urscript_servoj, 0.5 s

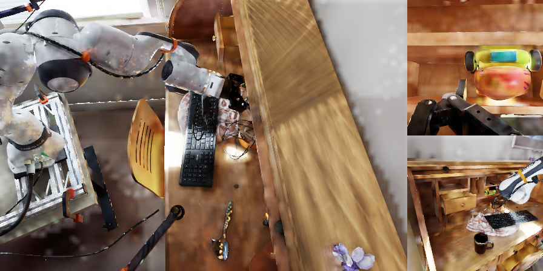R joints -20 45 12 -97 34 211 -32, 801 -261 208, 80 -38 -46, 43 90 0, 88. Camera 391 -693 1015, 19 41 -89, 90 -44 -1
servoj([-0.3521, 0.7893, 0.2173, -1.6902, 0.5884, 3.6840, -0.5633])
rq_move(2)

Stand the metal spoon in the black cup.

servoj([-0.6735, 0.5561, 0.4353, -1.9975, 0.5075, 3.5070, -0.3054])
rq_move(85)
